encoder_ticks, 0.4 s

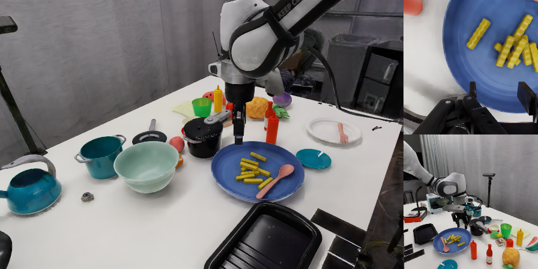R joints 14 28 -10 -107 4 134 -30, 630 45 101, -3 -3 -100, -53 85 -1, 54. Camera 295 572 492, 57 -63 -53, -76 -65 -4
2204,2367,1936,830,2095,3572,1707,54

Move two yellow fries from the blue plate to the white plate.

2244,2333,1912,702,2137,3679,1901,54
